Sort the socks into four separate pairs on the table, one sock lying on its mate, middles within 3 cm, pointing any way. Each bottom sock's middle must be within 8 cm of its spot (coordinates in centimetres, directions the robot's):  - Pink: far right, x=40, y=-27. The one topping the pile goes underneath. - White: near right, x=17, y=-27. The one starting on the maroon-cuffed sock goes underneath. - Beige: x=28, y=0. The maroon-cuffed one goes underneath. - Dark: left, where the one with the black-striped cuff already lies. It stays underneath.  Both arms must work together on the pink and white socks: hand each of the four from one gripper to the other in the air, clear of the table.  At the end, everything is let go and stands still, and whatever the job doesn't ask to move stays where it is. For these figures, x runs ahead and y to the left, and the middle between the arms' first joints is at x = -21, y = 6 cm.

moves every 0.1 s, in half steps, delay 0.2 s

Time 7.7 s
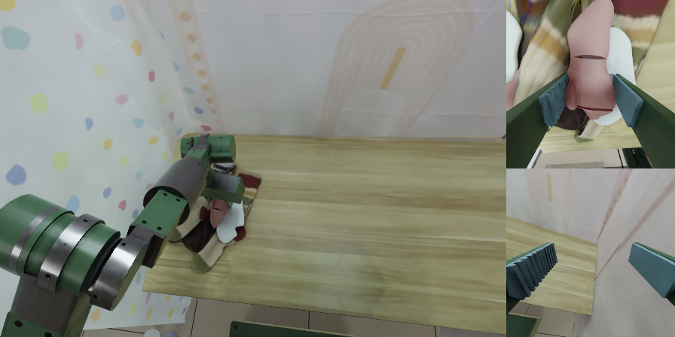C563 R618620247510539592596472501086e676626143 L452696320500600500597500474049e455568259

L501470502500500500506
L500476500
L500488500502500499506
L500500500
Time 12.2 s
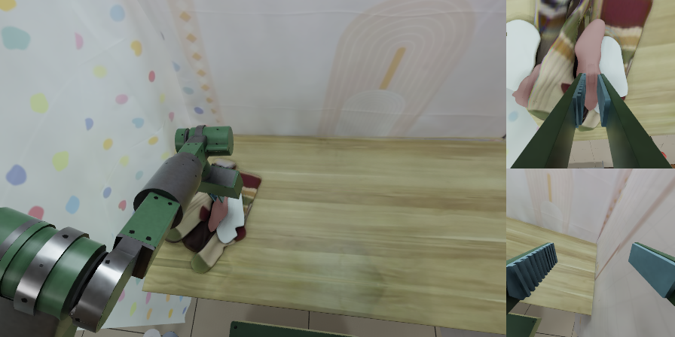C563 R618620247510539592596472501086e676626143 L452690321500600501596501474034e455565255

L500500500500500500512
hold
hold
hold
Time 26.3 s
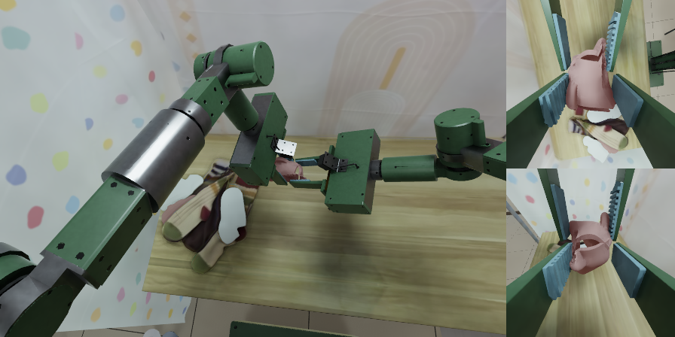C563 R502650317416549525529500596042e587555245 L497648318533594491471501404049e447555250

R500500500500500500493
R500500500500500500493
R500500500500500500495
R500500500500500500495
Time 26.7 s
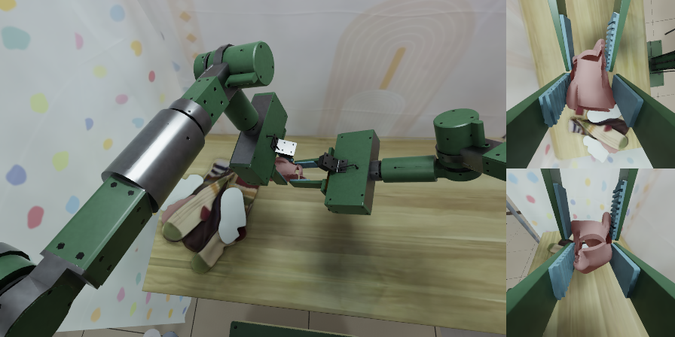C563 R502650317416549525529501596039e587555245 L497648318533594491471501404049e447555250

R500500500500500500506
hold
hold
hold
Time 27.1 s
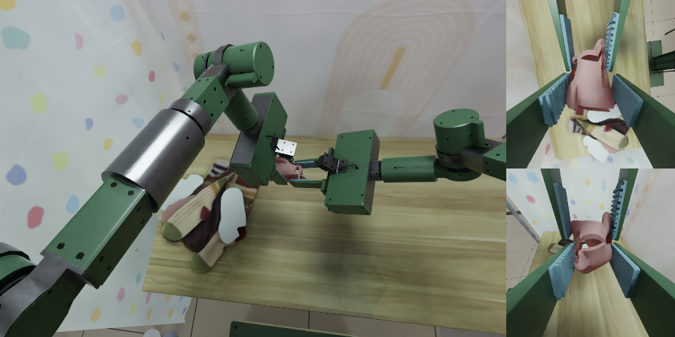C563 R502650317416549525529501596039e587555245 L497648318533594491471501404049e447555250

L500500500500500500537
L500500500500500500537
L500500500500500500523
hold
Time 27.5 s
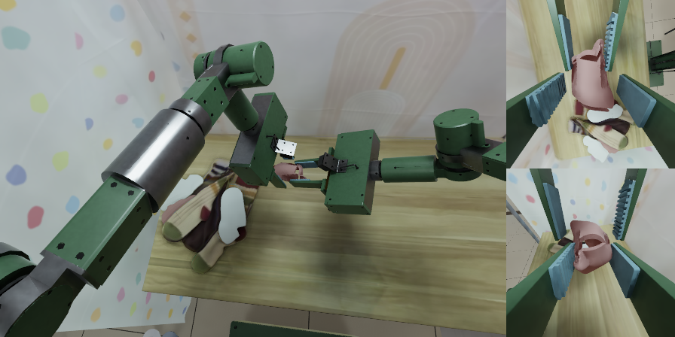C563 R502650317416549525529500596039e587555245 L497648318533594491471500404082e447555250

hold
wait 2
L500488500
L500476500
L500472500
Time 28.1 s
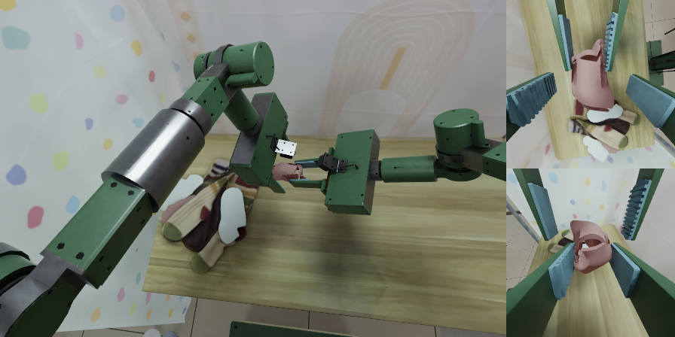C563 R502650317416549525529500596039e587555245 L497648317533594490471500404086e447555250

L500472500
L500470500
L500470500
L501484502
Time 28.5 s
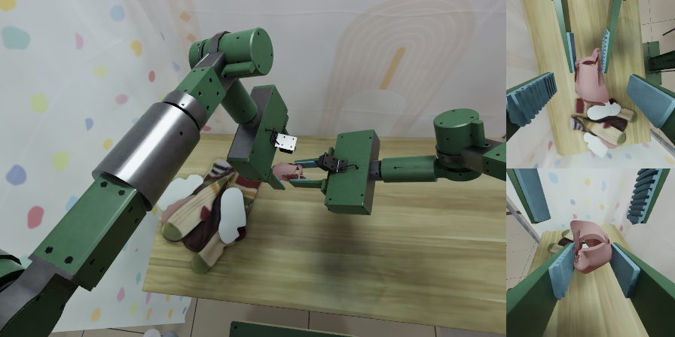C563 R502650317416549525529500596039e587555245 L497642318533594490471500404086e446554249

hold
hold
hold
hold
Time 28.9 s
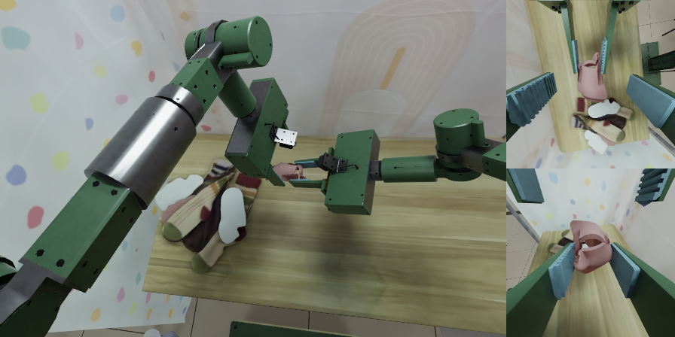C563 R502650317416549525529500596039e587555245 L497639318533594491471501404086e446554249

R500502500e498500501
R502506499499496496500e495502504
R504514499498492494500e494506507
R506522498496490491500e492510512
R510532498493488488500e490514514
R515538499494486485500e488516519
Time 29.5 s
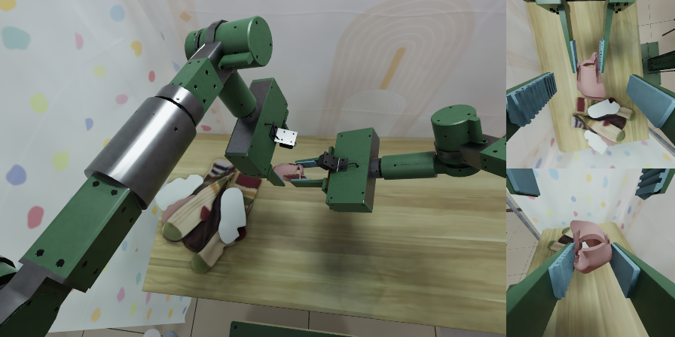C563 R503652317418553521525501597039e586556247 L497639318533594491471501404086e446554249

R521546499493486481500e486520520
R529550502491486476500e484522521
R538556505491486471500e483524523
R548558510491486469500e481526524
